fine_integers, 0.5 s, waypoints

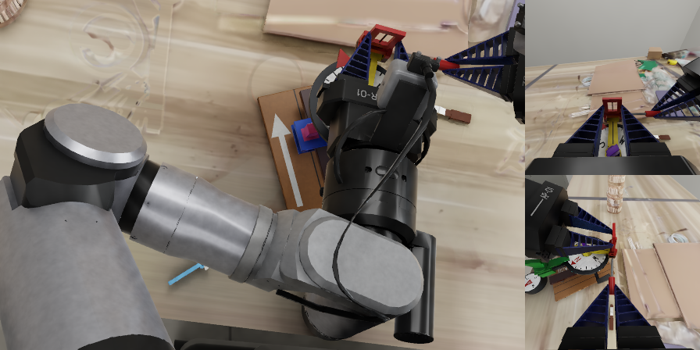R 394 -53 182, 11 75 -65, 99 -11 5, 11. L 396 37 211, 96 -11 -24, -12 -99 -4, 33. Camera 126 220 847, 17 -10 -98, 9 -99 12
39363,-5304,18161,-18113,-16636,-8741,1118,39632,3716,21134,24303,-1815,19071,3286

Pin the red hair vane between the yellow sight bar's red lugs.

39508,-4516,18063,-18044,-16502,-8762,0,39628,3716,21156,24312,-1800,19056,0
